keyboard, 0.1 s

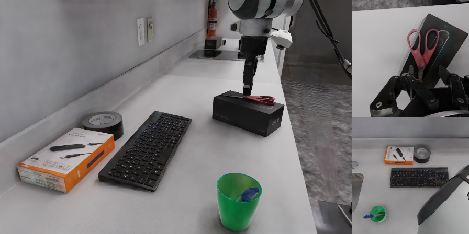R 229 268 785, 1 100 1, -33 1 -94, 55. Camera 380, 0 42 91, 100 0 0

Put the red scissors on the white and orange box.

> x1
